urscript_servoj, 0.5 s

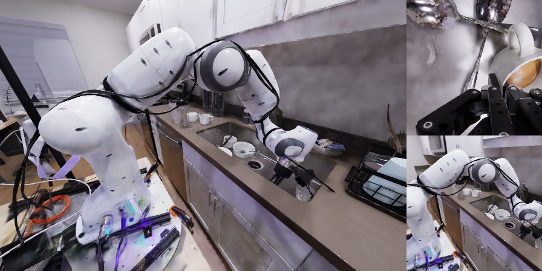R joints -22 56 -2 -88 5 132 -114, 569 -253 -136, -19 11 -97, -98 3 20, 5. Camera 29 -416 412, 53 72 -45, 80 -60 -1
servoj([-0.3892, 0.9736, -0.0423, -1.5402, 0.0856, 2.3063, -1.9952])
rq_move(239)

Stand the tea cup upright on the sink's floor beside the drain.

servoj([-0.3307, 0.9775, -0.0486, -1.4245, 0.2121, 2.2534, -1.6397])
rq_move(254)
